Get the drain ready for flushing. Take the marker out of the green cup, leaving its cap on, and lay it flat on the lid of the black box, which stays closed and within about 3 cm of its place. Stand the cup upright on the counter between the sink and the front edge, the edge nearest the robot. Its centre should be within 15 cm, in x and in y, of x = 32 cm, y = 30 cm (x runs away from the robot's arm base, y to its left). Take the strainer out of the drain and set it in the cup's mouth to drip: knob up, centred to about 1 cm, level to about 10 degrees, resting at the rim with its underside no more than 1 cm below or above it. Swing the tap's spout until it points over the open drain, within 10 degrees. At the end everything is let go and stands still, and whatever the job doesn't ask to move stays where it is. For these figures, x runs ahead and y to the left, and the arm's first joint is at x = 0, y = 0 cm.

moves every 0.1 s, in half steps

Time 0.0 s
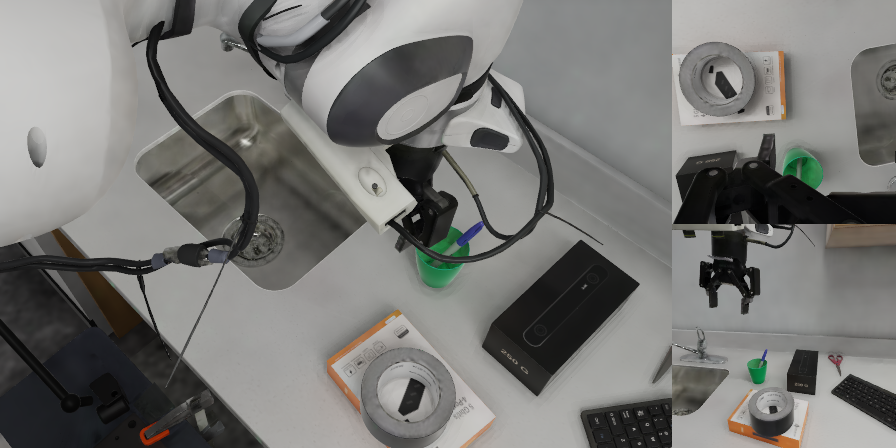C556 R510647351486599504442488580082e430555272

R517520515504508488495
R537542528506516477495
R534542528506516477495
R537552528505520472494
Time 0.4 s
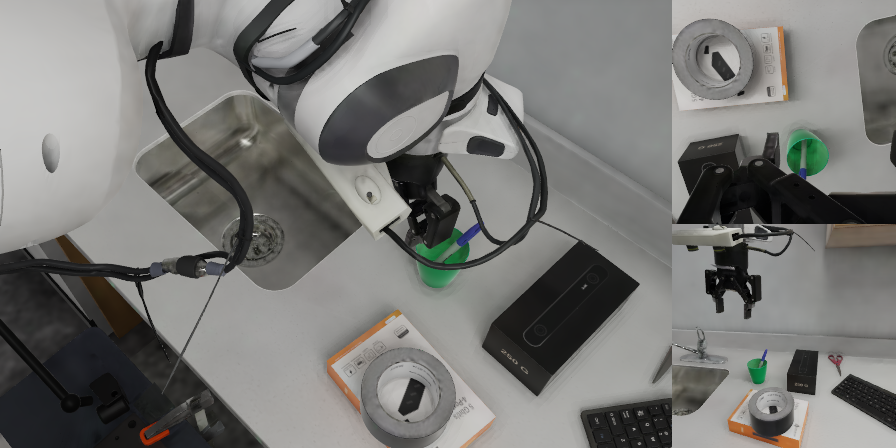C556 R514651354493599508445490583077e430555273

R544556533504522468495
R541546528504520471495
R542552532506520469495
R549554536506524467495
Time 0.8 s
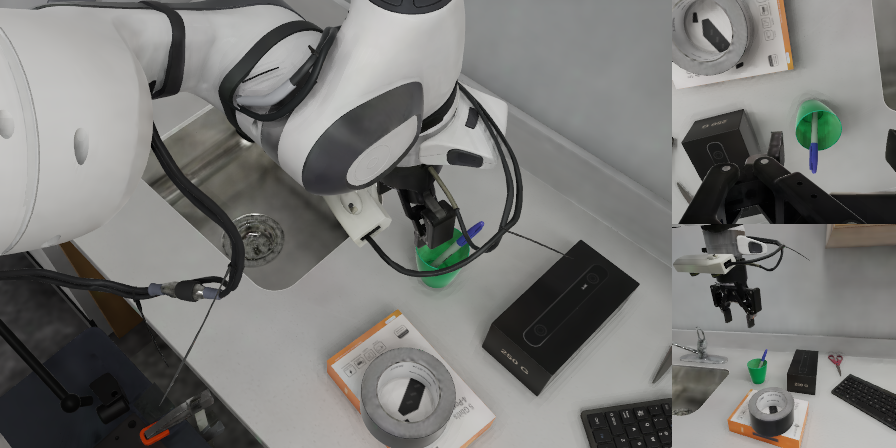C556 R521660360511599512453495588069e431555275

R545546530504520471495
R543552534505518475493
R547554540506516477493
R552556544506516477494
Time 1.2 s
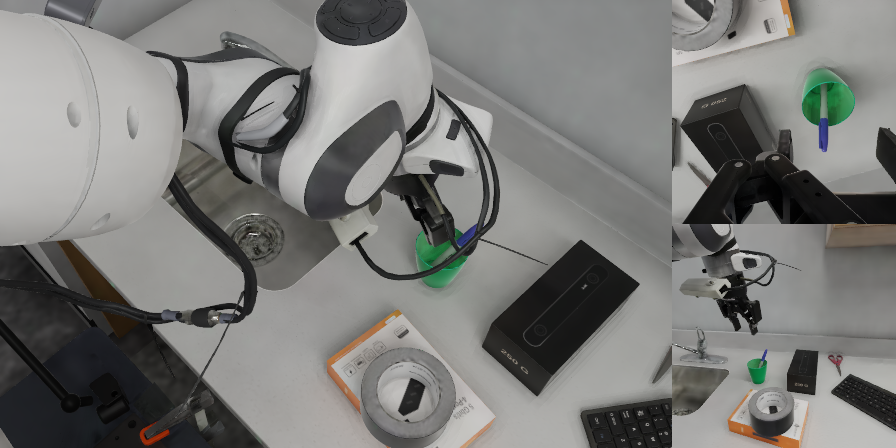C556 R527667365526596513460498592060e435556281

R554562550505516479492
R553566556505514482493
R554564560506512484492
R549548554504510488500
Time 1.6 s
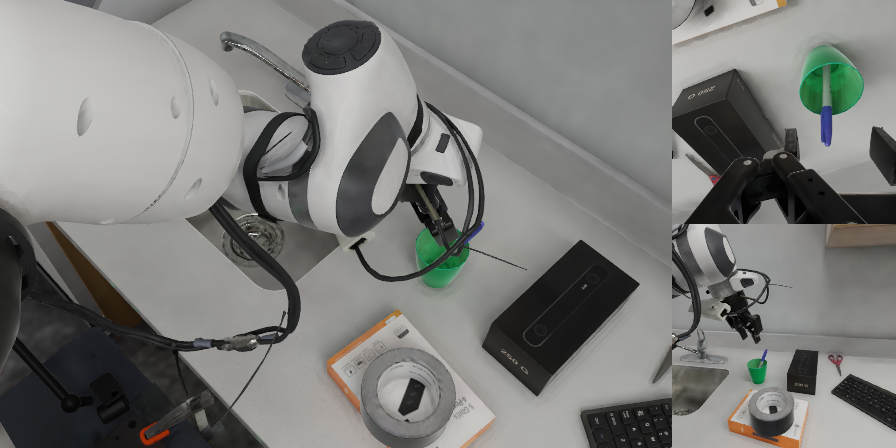C556 R533677371536593512466500594053e444558288

R547544548505510489492
R546536539505508489492
R543532531505508489493
R539528524504506492500
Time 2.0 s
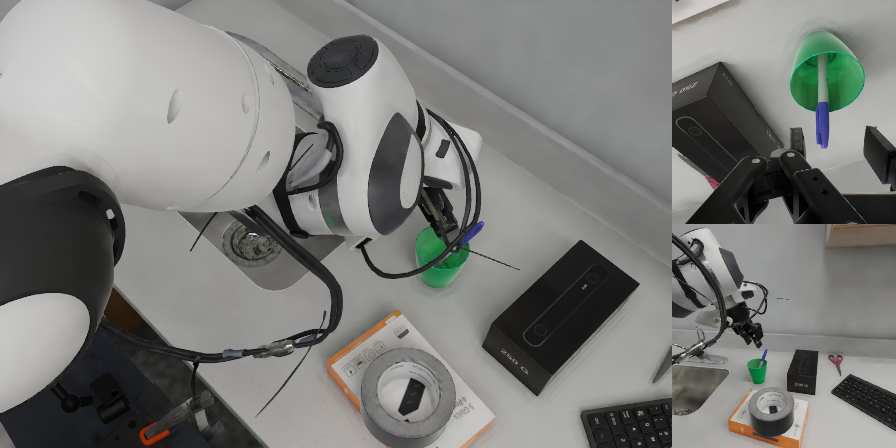C556 R537684375540591512470501595045e451560294

R535524522504506492500
R529518521504504492500
R525514522504504492500
R522512521503504493500
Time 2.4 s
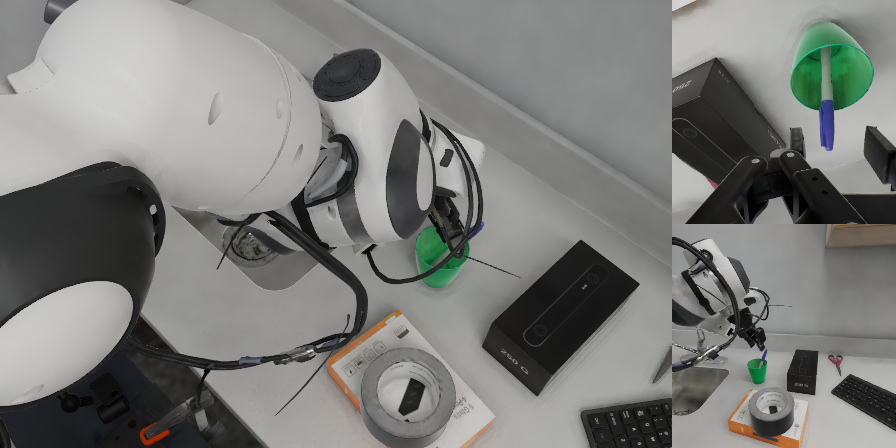C556 R540688376542590512472501596045e454562297

R520510522503504493500
R520510522504502495500
R518508522504502495500
R515504519
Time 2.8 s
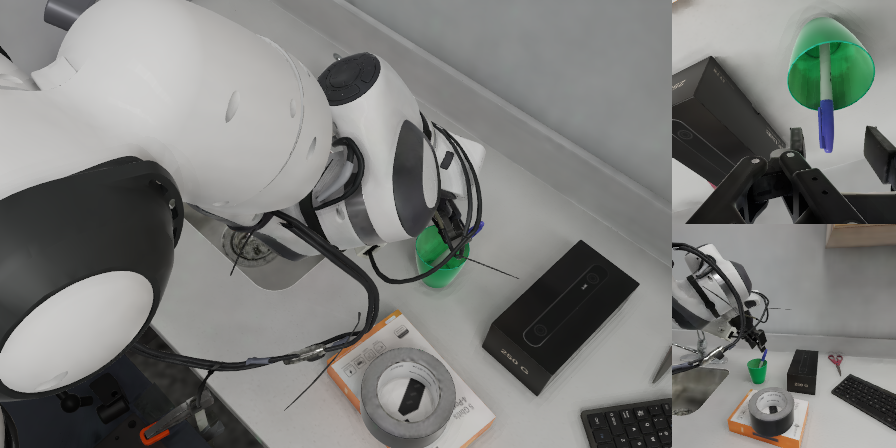C556 R541689377544589512473501596045e456563299

R513500515
R510498515
R510496515
R508498512
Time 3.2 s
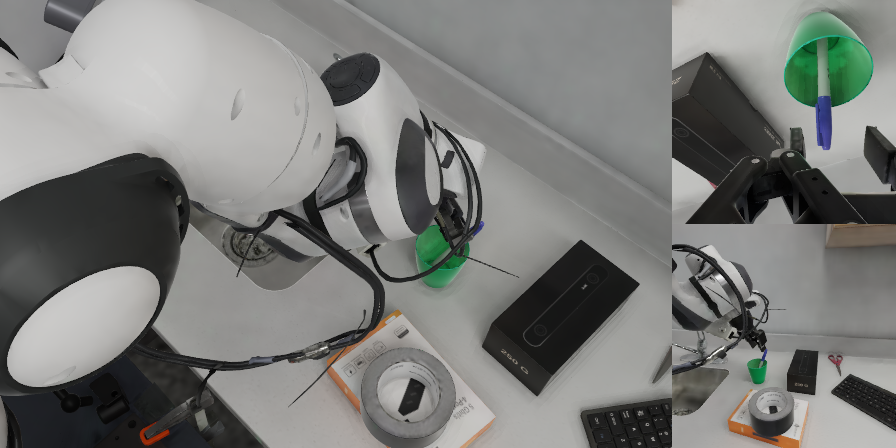C556 R542689378544589512473500596045e457564299

R506500508
R502500503
R503500501
R502500499
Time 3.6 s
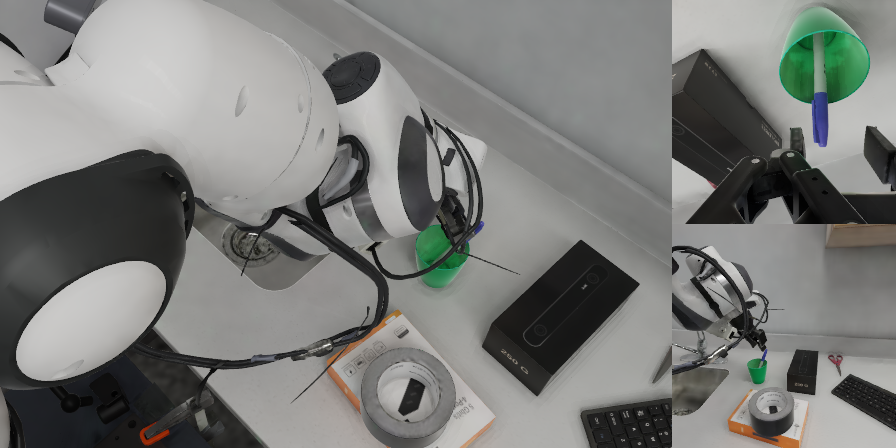C556 R543689379545588513473500596045e457564300

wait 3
R508518502
R518536502
R528554505500498500492
R533564509500498500492
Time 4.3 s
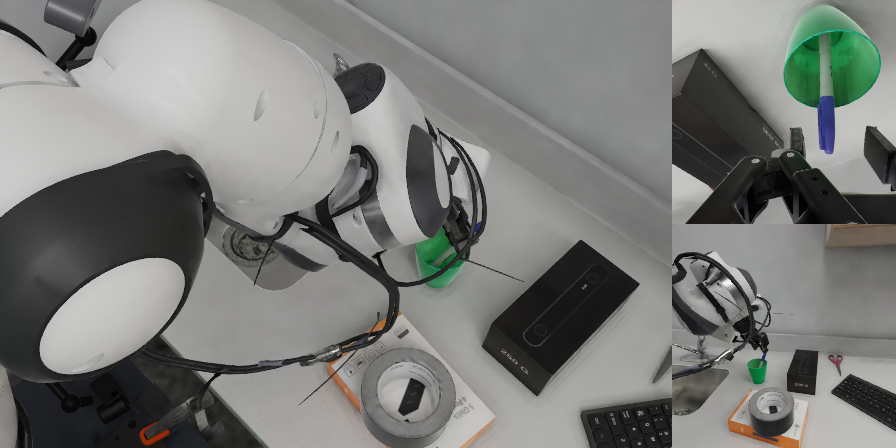C556 R545694379545588513473500596041e460566302

R533562513500498500489
R532554514
R522534514
R512514511
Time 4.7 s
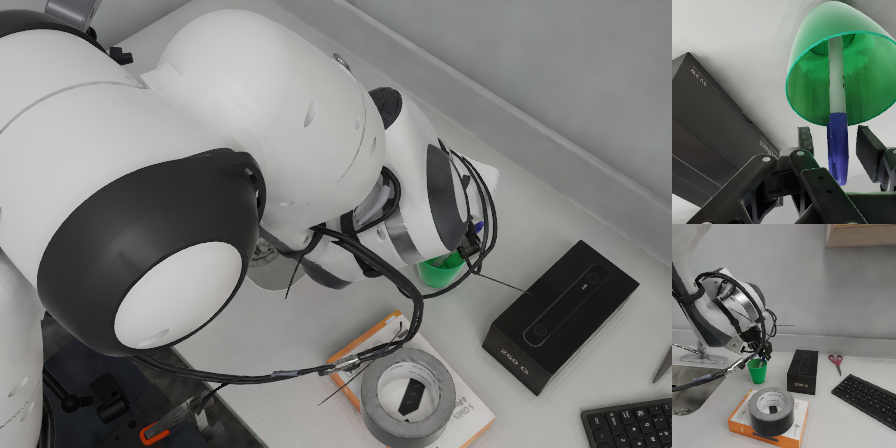C556 R549702380545588513472500596034e465571307

R506500508
R502494503
R501492502
R500494500
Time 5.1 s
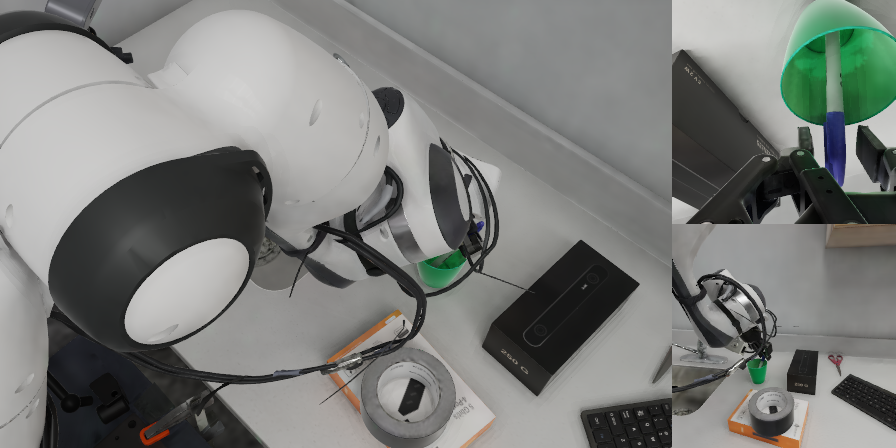C556 R550702381545588513472500596034e466572308

R499494498500500500466
R499496498500500500466
R499496498500500500466
R499496498500500500479
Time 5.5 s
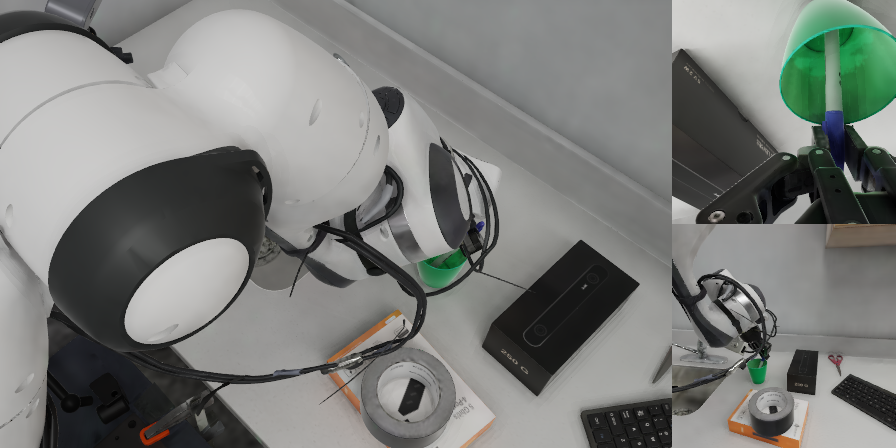C556 R550702381545588513472500596013e466572308

R499496498500500500487
R499496498500500500487
R499496498500500500487
R499496498
R499496498
R499496498
R498498497
R498472497
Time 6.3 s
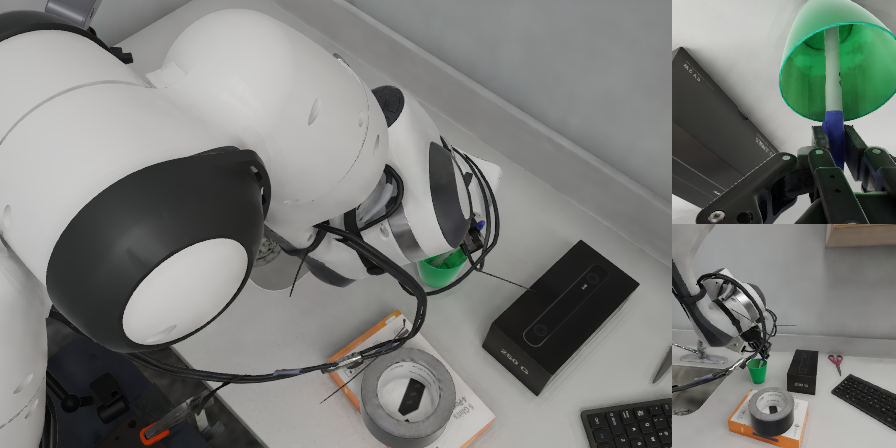C556 R550701381545588514472500596013e465571307

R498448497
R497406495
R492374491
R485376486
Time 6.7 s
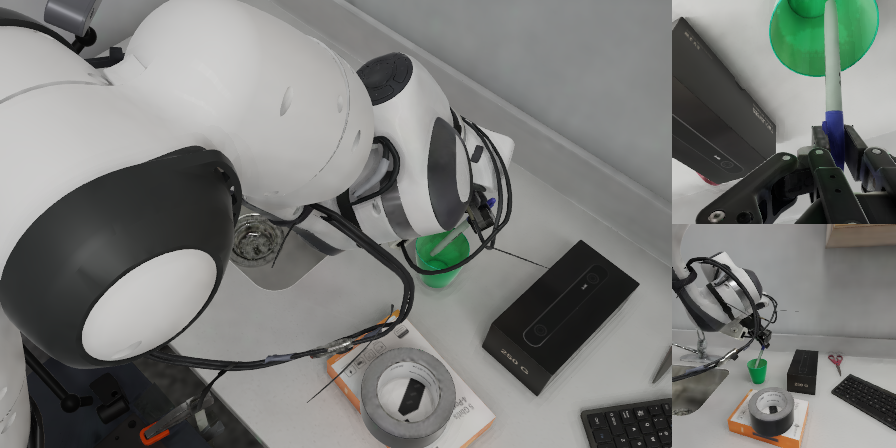C556 R552688383546587515472499596013e461567303

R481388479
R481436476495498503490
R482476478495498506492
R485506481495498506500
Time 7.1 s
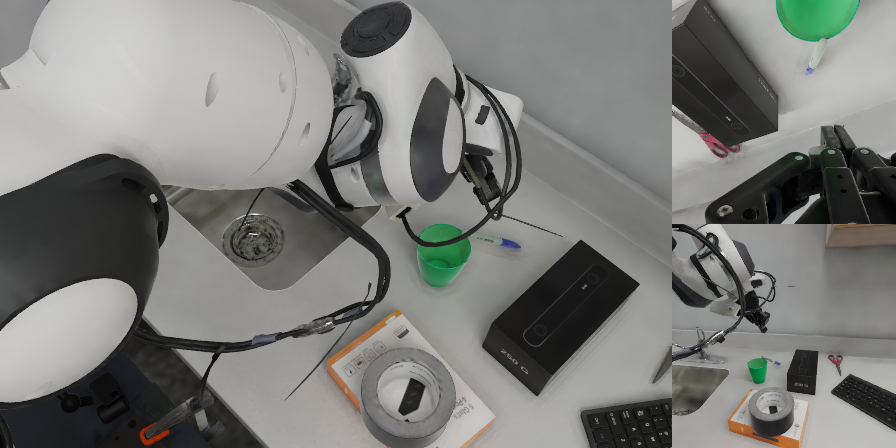C556 R551675382547587514472499596000e455562297

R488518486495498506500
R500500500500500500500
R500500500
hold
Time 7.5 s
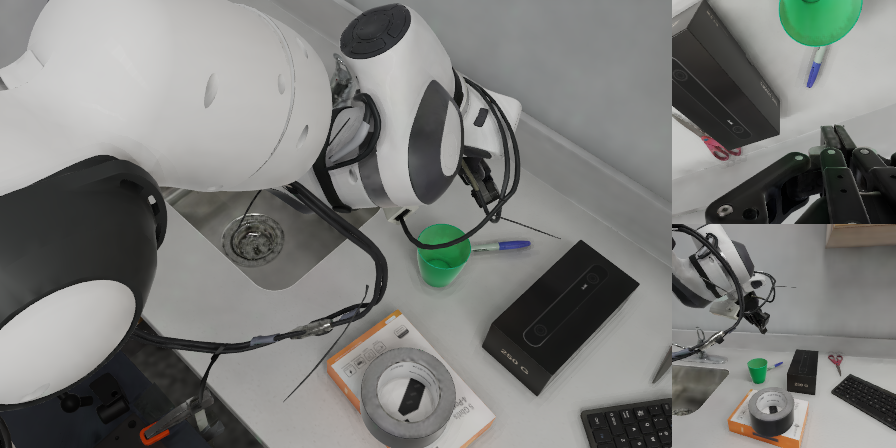C556 R550675382547587514472500596000e455562297

hold
R518522509498504508514
R535544519497508514507
R539548522496508515507
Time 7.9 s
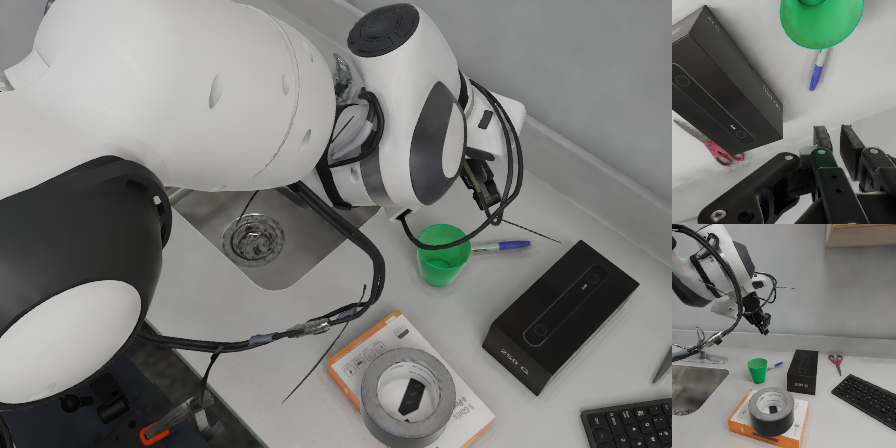C556 R551677381545589513475499597010e456563298

R553566534495508518505
R560580541494510523507
R564584543495510525509
R564592543495512525510
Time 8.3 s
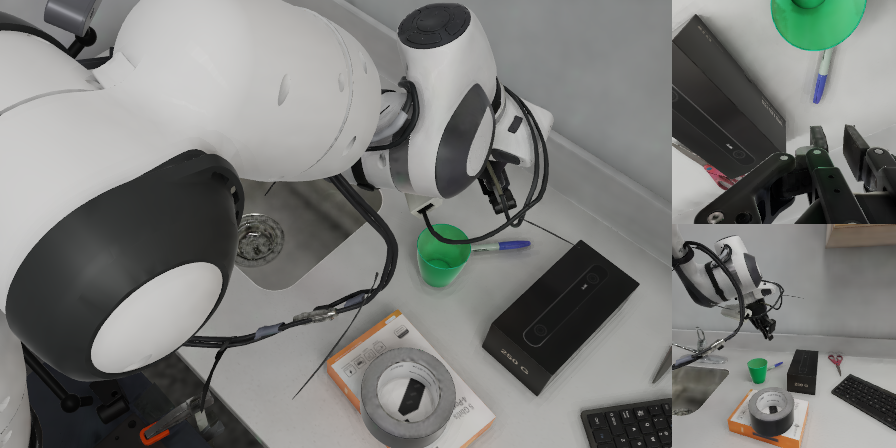C556 R557685384536593508481499598016e464569303

R560596541495512525510
R553594539495510525509
R540572533496506519500
R534564528497506517509
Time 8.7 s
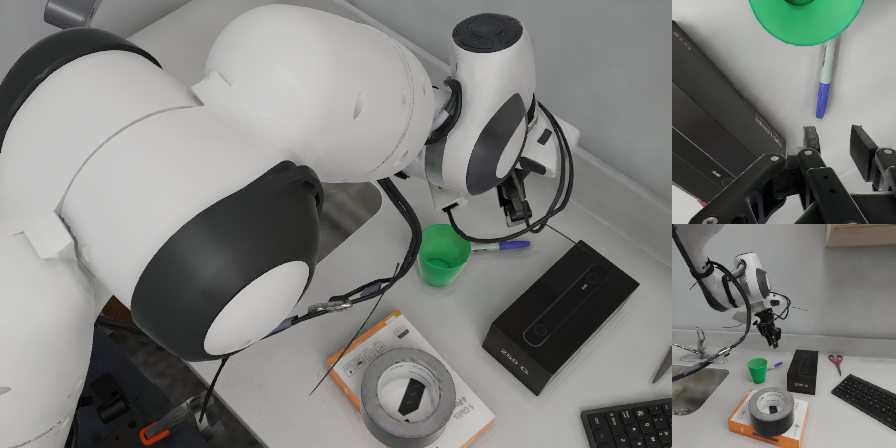C556 R563696387527596504487500599025e473577309

R525556522499504516509
R518552519499504516509
R516548516500504514500
R514544517499502513500
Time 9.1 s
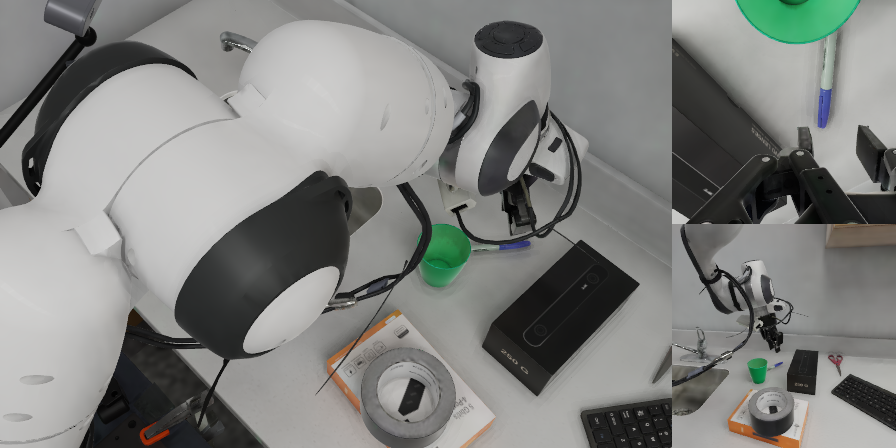C556 R565702387522597502490500599035e477582311

R513540515501502512500
R510538515500502510500
R510536515500502510500
R509536513500502510500
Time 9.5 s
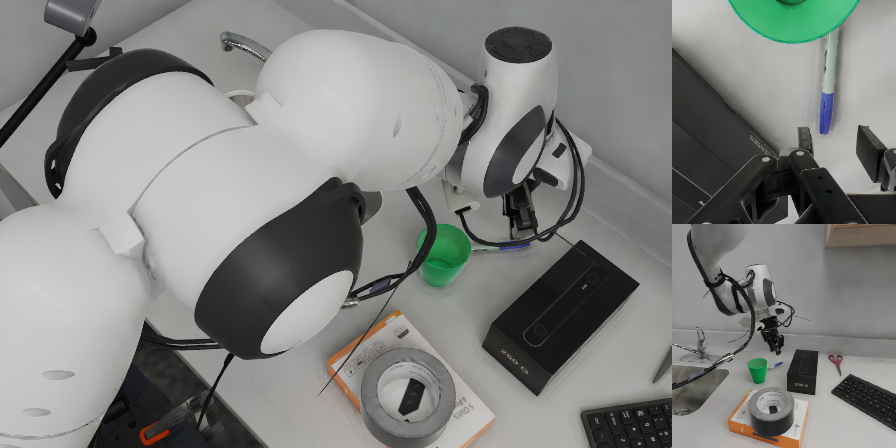C556 R566705388520598501492501600035e479585312

R509534513500500510500
R509528513501500509500
R507524514503498508500
R506520513502498506500
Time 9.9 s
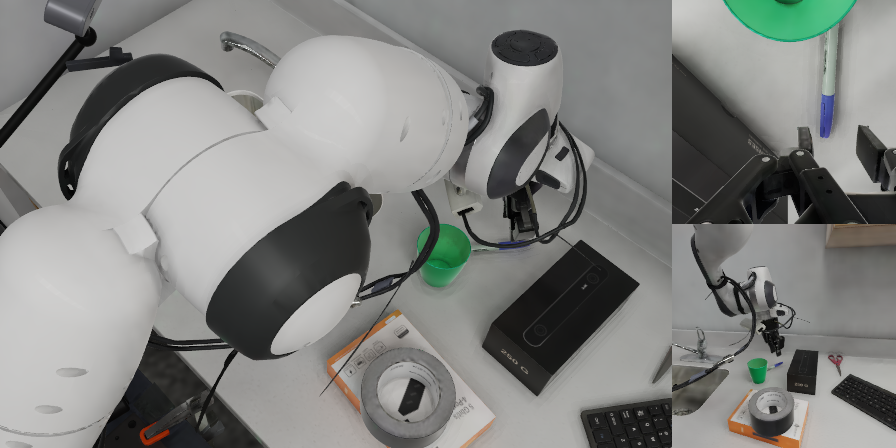C556 R566706388518598501492501600035e480586313

R504518512502498506500
R504518512
R504518512
R504516509
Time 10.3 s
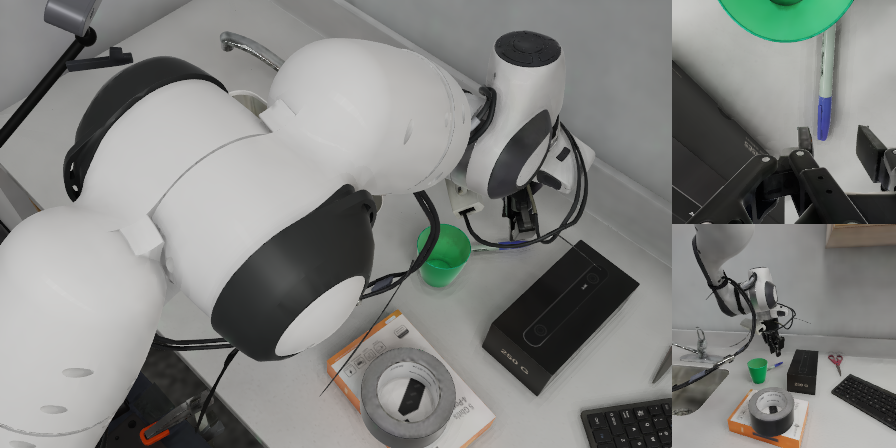C556 R566707389517599501492500600035e481587313

R505512507
R505508504
R501502502
hold
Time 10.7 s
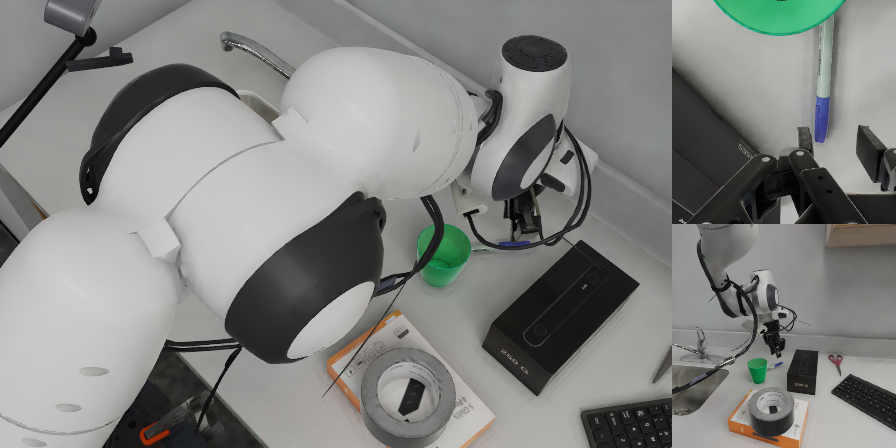C556 R567709390515599502492500600035e483589314

R497496499
R496496498
R498496497
R498496497
R498496497
R498496497
R498496497
R498496497
R498520497
R498544497500502500500
R501564497
R506580498
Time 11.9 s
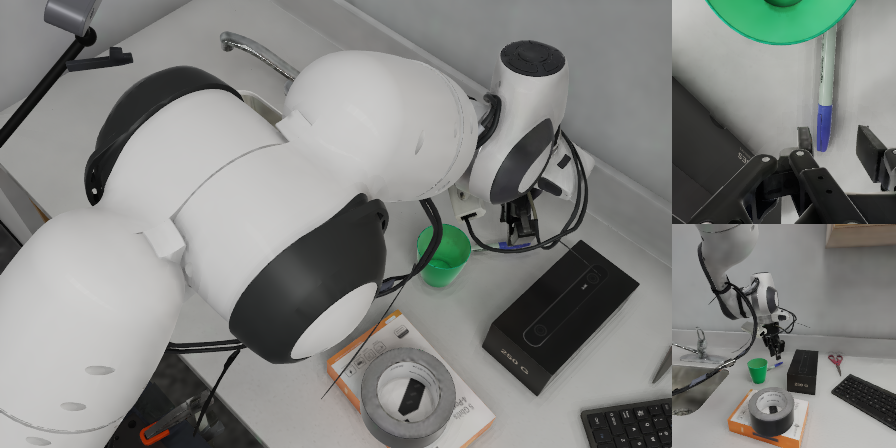C556 R566713389514599501491500600035e484591314

R513582501
R518574505
R520552508
R521530512501502494500
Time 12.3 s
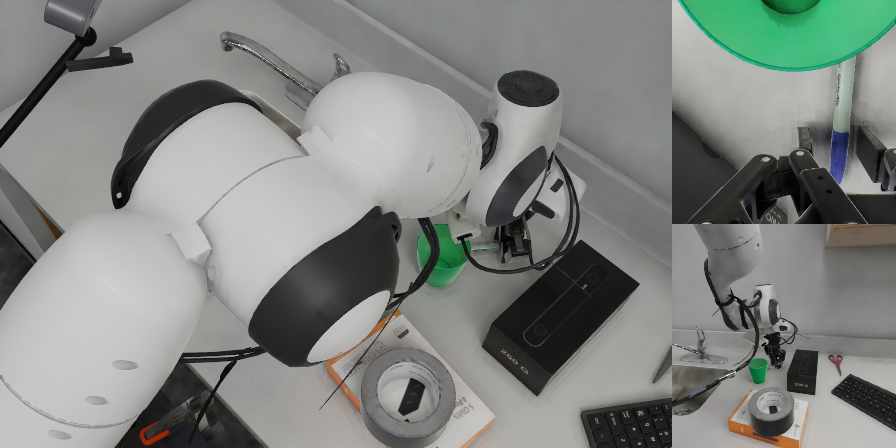C556 R566722388513599501492500600035e486595316

R519516514501502494500
R516510513500502493500
R514510510500500493500
R511512509501500494500
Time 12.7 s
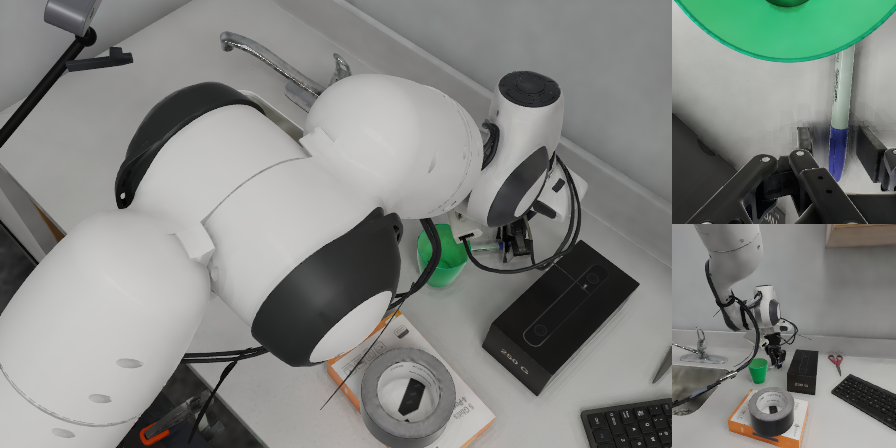C556 R567722389513599501492500600035e486596316

R511512509501502494465
R509510506499502496465
R508506504499502496466
R506502501499500498479
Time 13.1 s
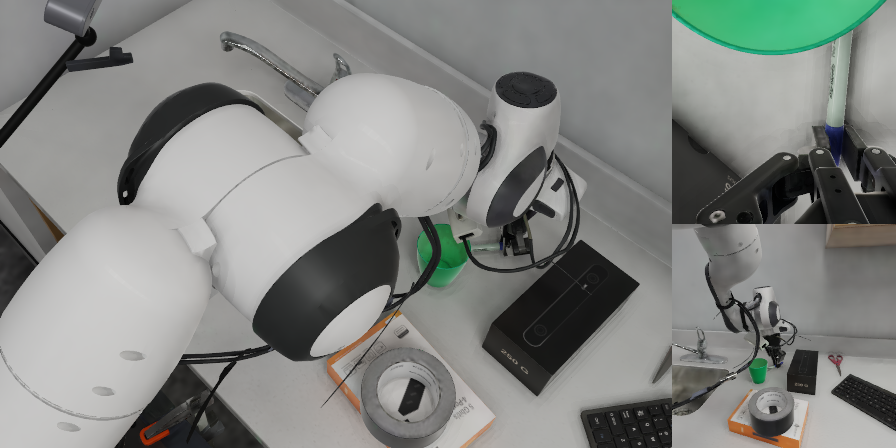C556 R568723390515599501492500600013e486597317

R502504499499500498487
R501504497500500500487
R501504497500500500487
R501504497
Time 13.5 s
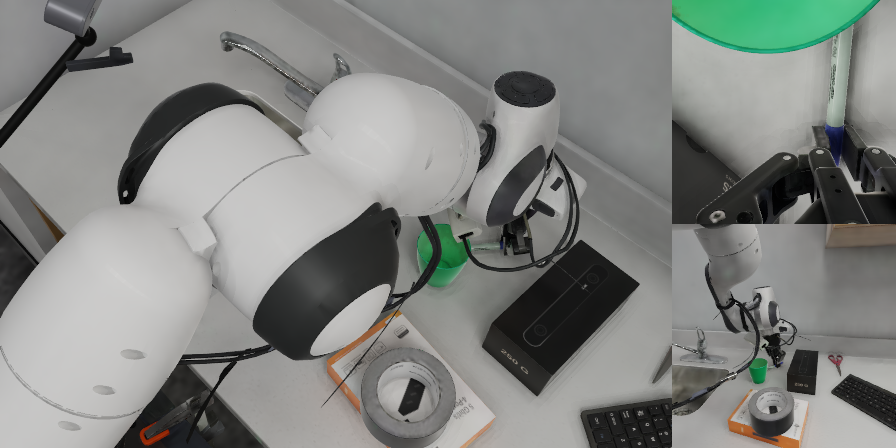C556 R568723390516599501492500600013e486597318

R501504497
R499504496
R499502496
R504484502
R507466507
R515430514
R518396519
R513366508
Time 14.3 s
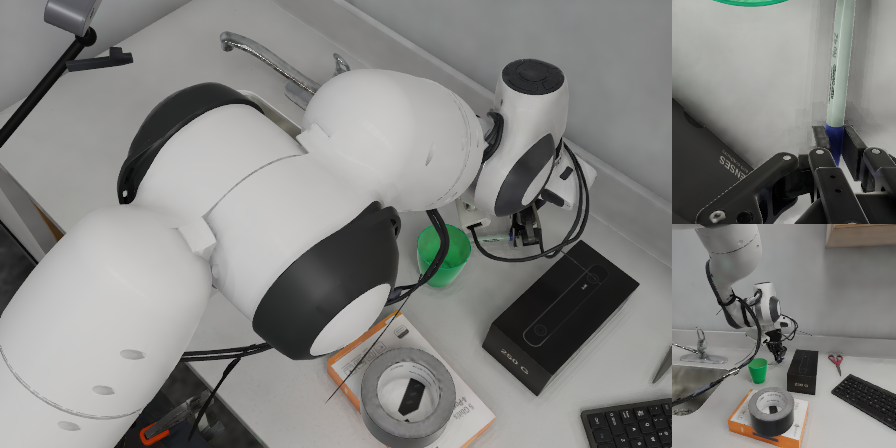C556 R571719391517598501493500600013e486597318

R503346498
R490352485499498506490
R480364478500496507490
R474406479501496509490
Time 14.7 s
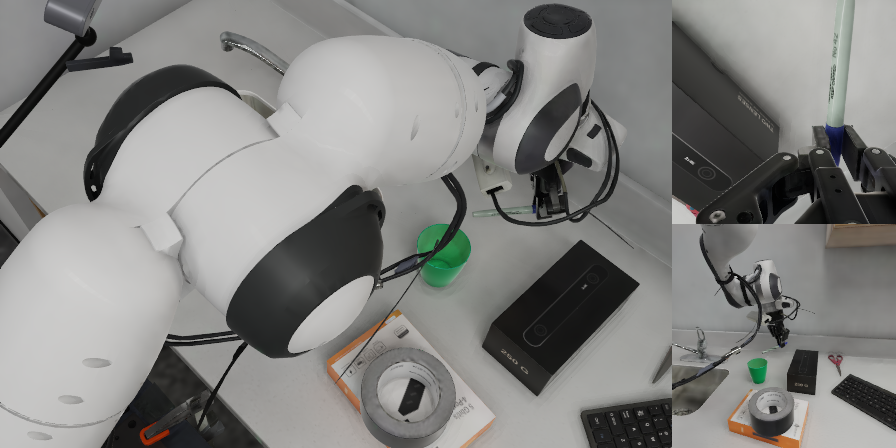C556 R576699391520598500495501600013e483590315

R470442484502496511490
R465470488502496511490
R463484492502494511490
R464484493502494511490
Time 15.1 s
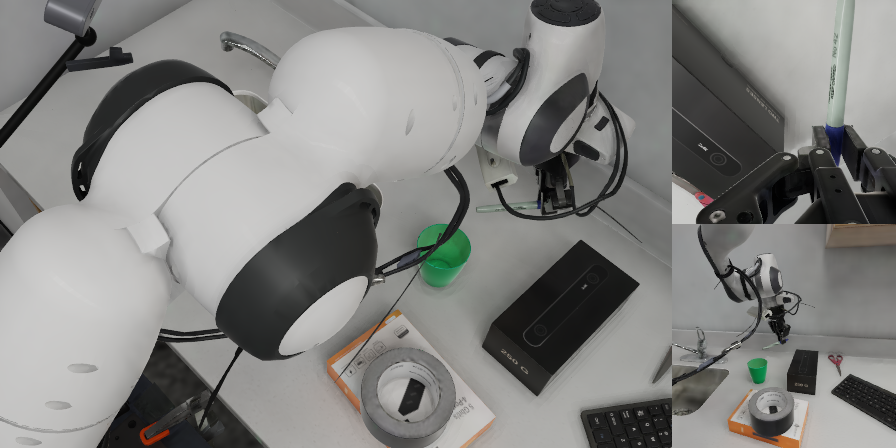C556 R576696390519598500495501600013e482588314

R467480494502494511490
R473476492500496507490
R480478492
R487484495
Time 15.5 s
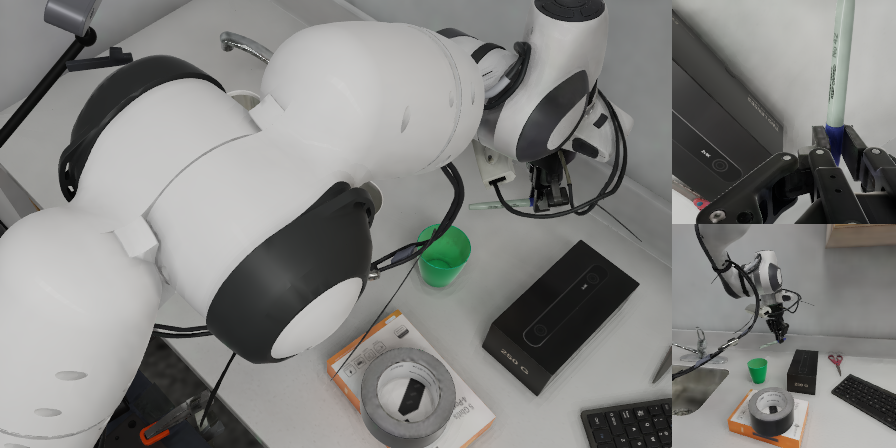C556 R572693390516599501493500600013e481586312

R493496497
R499504498
R503508501
R507506503
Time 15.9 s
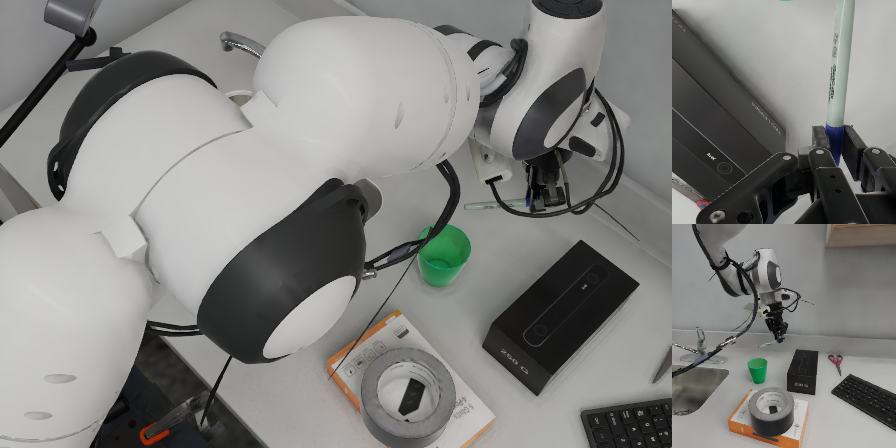C556 R571693389515599500492501600013e480585312

R508504504
R508504504
R508504504
R508504504
R508504504
R506504505
R521494481502492499490
R536484458503484498490
R543478446503480498490
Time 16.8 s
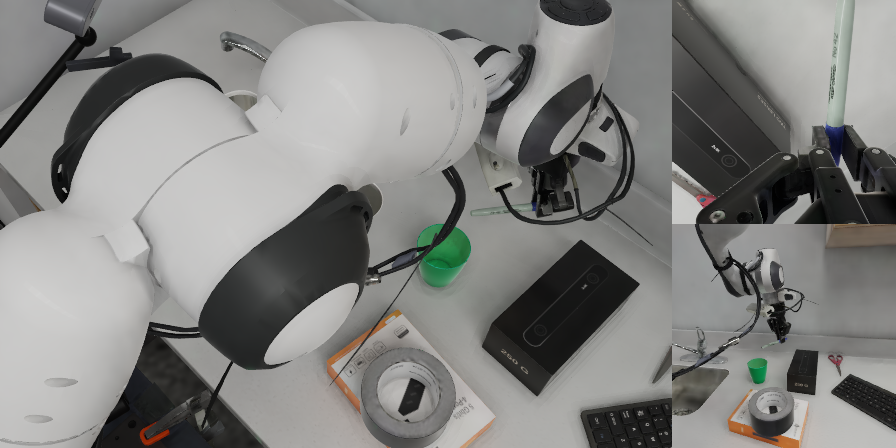C556 R574693386516599501488501599013e481584310

R544470430503478498490
R538464428503474498490
R531458425502472496490
R515464444502480499490
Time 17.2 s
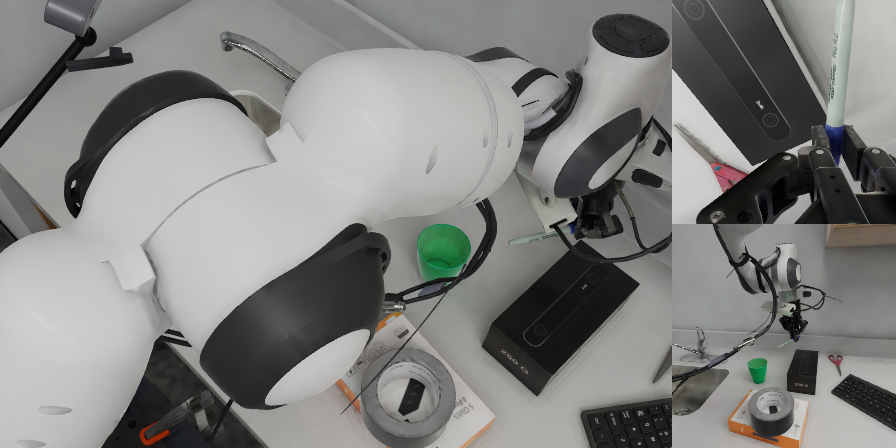C556 R584690375517599504476500597013e483584305

R507488444502478499490
R507512444502474499490
R511528439501470497490
R505524451502478499490
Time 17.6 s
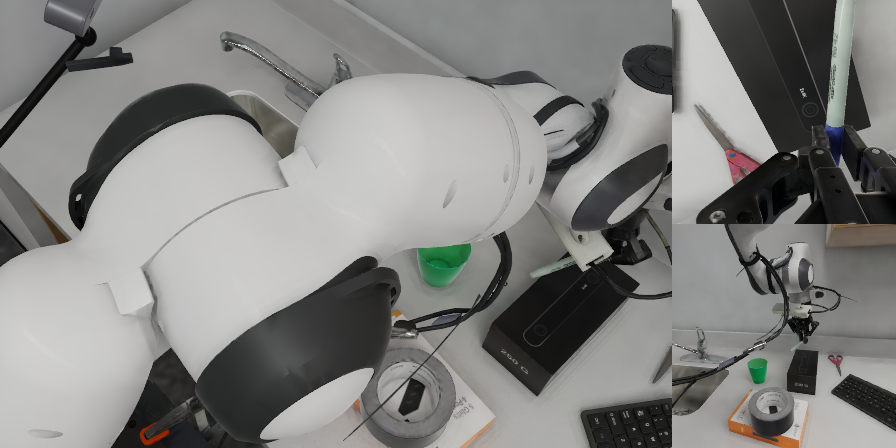C556 R588691366517598506464501593013e484583301

R501530466502482499490
R497534482503486498490
R495538493503486498490
R497538495504488499490
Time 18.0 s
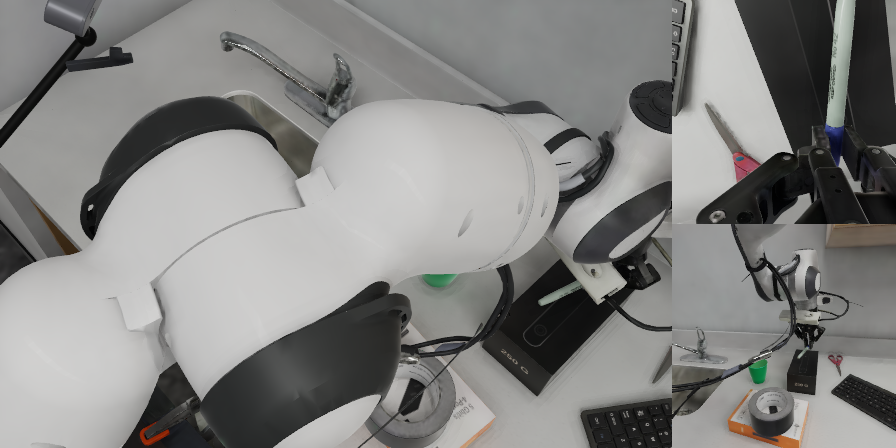C556 R590696361517598507457501590013e486584299

R495528496503492501490
R494522499
R494518502
R492518506
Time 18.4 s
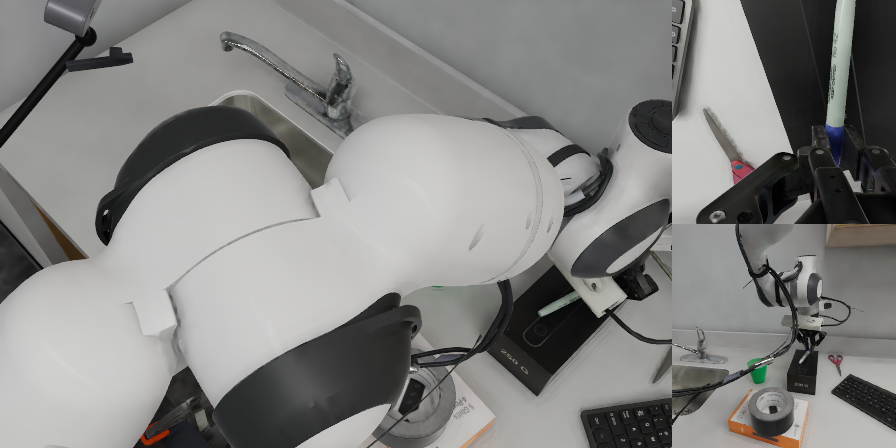C556 R590700360517598508455501589013e488585298

R492518506
R493520505
R493522505
R495516503
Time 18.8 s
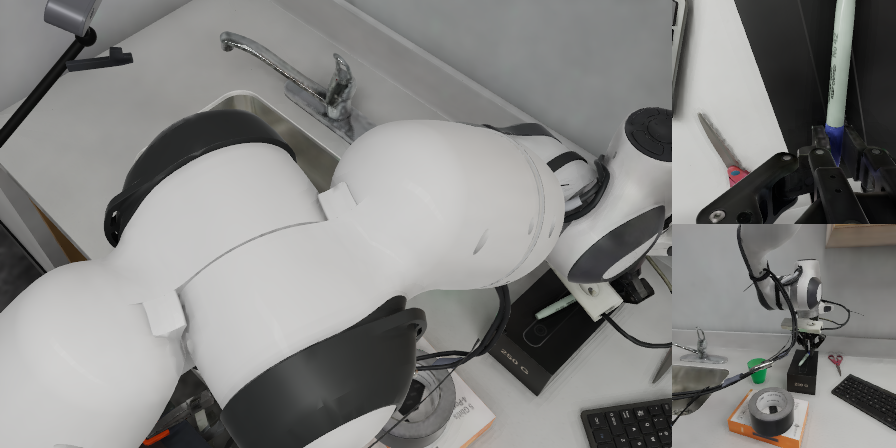C556 R590702361516598508455500589013e488586299

R495510503
R494504502
R497500502
R496500501
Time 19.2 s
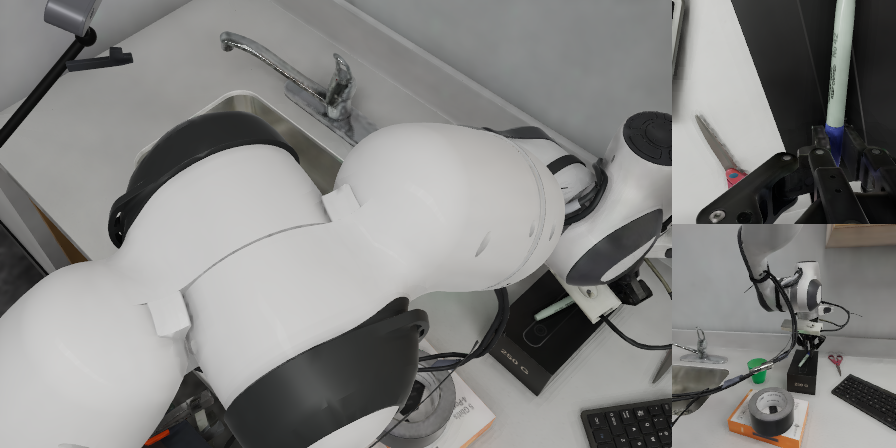C556 R590703361516598508455500589013e489587299

R496500501502498499522
R493500500500500500522
R494500499500500500522
R494498499500500500514
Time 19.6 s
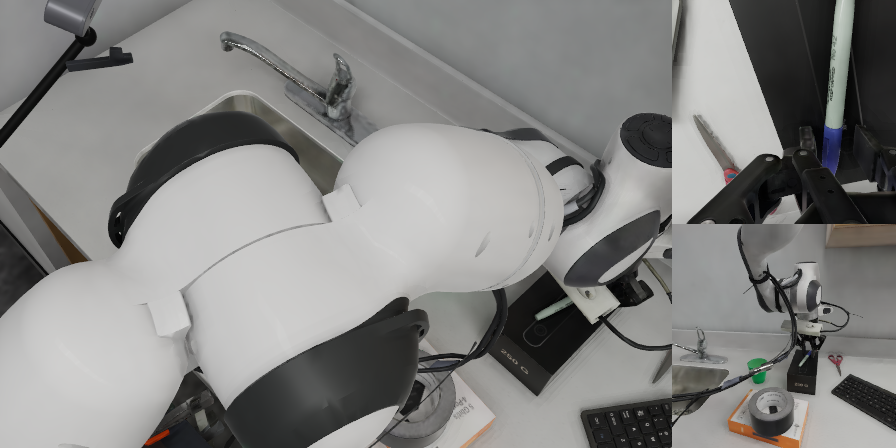C556 R589704361517598509454500589033e489587299

R496498498
R496496498
R498496497
R499494498
R499494498
R499494498
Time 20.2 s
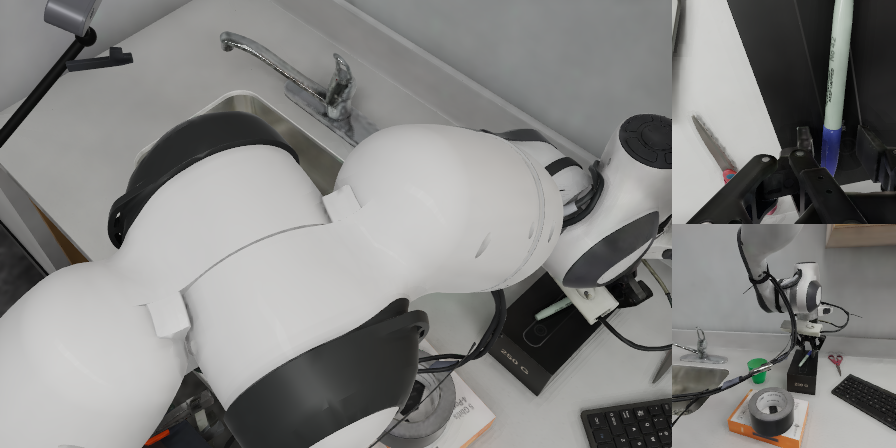C556 R589704361517598509454500589035e489587299

R498496497
R498498497
hold
hold
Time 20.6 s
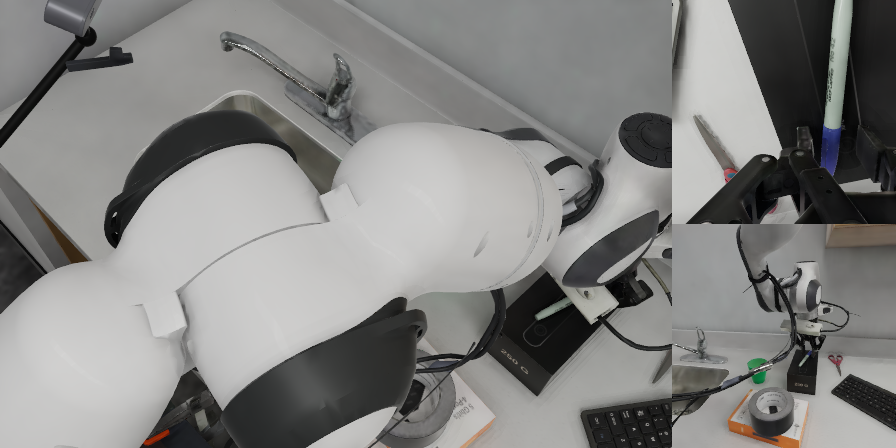C556 R589703361517598509454500589035e488586298

hold
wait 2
R486462497
R475424495
R444420500501504504500
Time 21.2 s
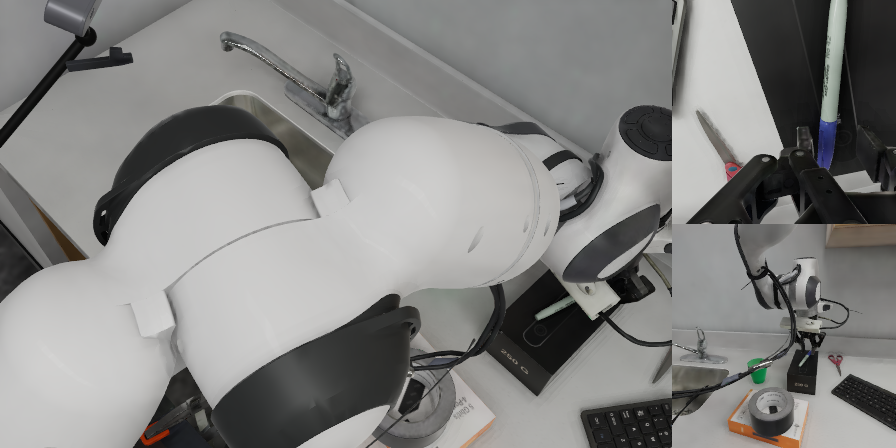C556 R589701361518598509454500589035e487585298

R417430504501506509500
R398452507503510515500
R414476506502510513500
R415492507502512513500
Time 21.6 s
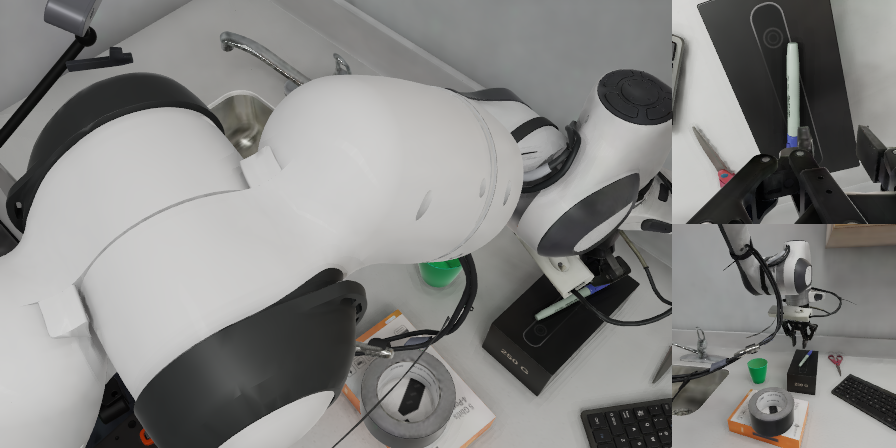C556 R576691362513599509456498590035e479575296

R415498510505514514500
R405502517505514514500
R421498516504512512500
R418494515504512512500
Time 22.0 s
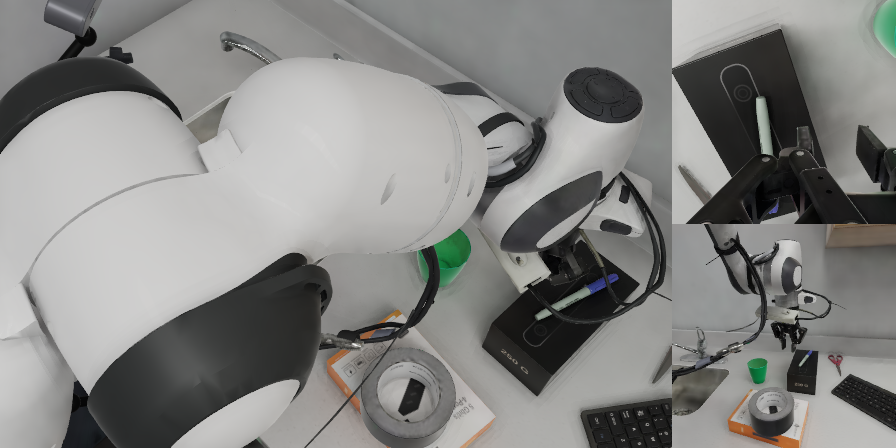C556 R564692364508599510460494591035e474572295

R415490517504514512500
R412492520504514512500
R420490518502512511500
R433500515504512509500
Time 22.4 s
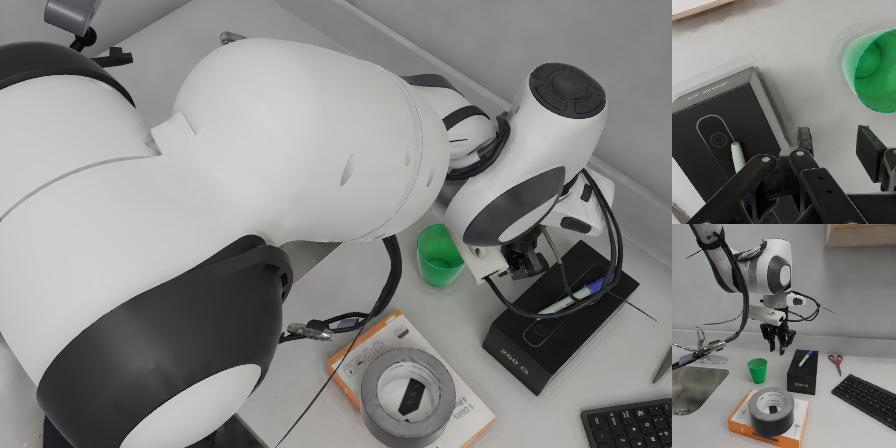C556 R552692366503599511464491593035e469569294

R447508512504512509500
R459514511504512509500
R469516514506510508500
R477512516505510507500
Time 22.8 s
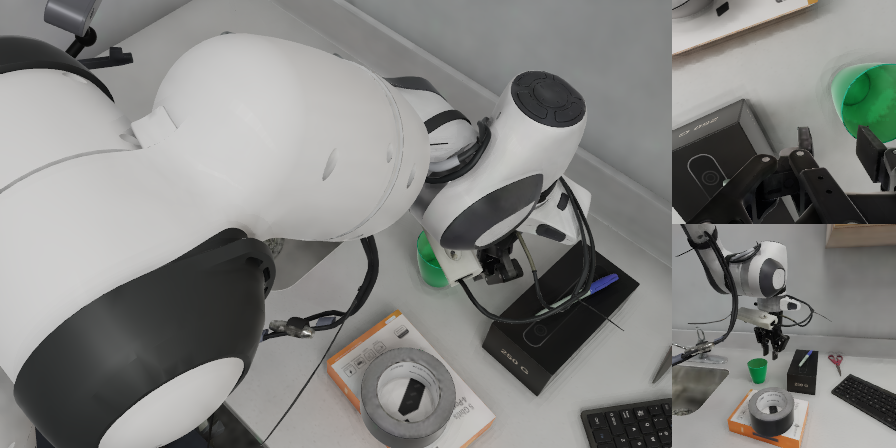C556 R546694365499599511467489594035e467567294

R482508520505510504500
R486506519505510504500
R486506522505508504500
R488508521505508504500
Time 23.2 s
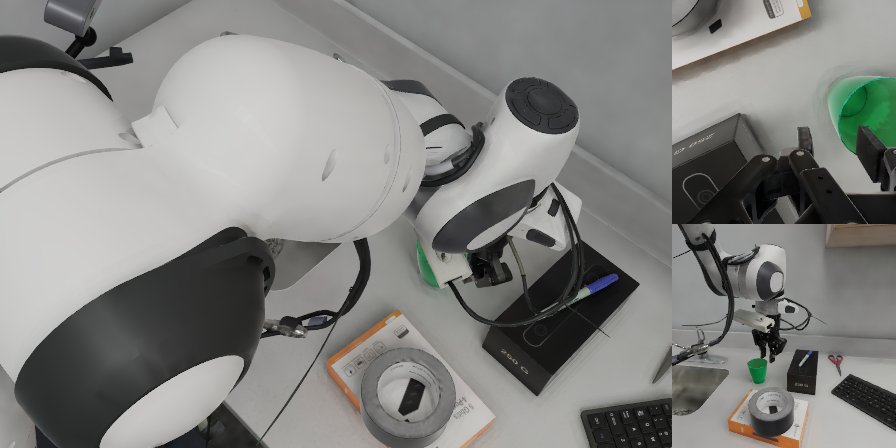C556 R543696365497599511469488594035e467567294

R490506521504508502500
R495504521506508501500
R499502520506506501500
R502500520504506499500
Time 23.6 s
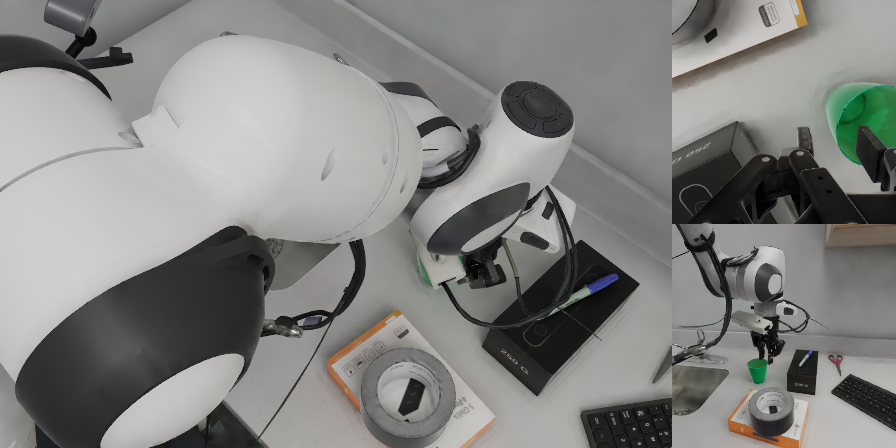C556 R542697366496599511470488595035e467567295

R504498519504506499500
R504498519504506499500
R503498518
R504500509
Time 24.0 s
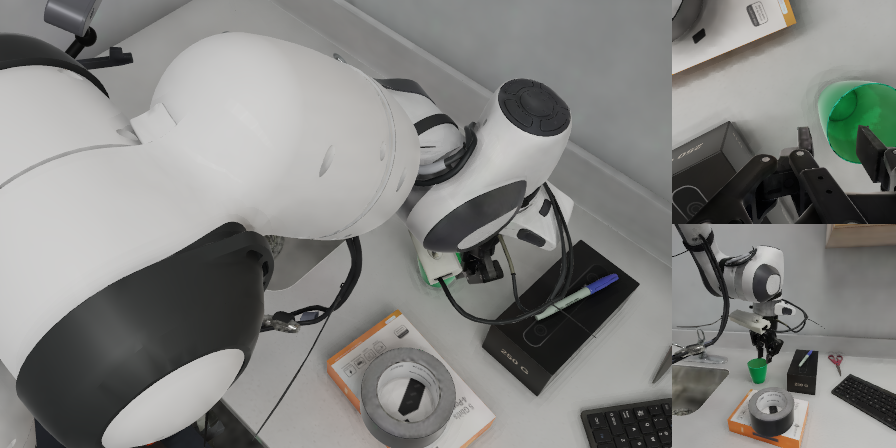C556 R541696368496599513472486595035e467567295

R505500504
R507502500
R507502500
R506500501
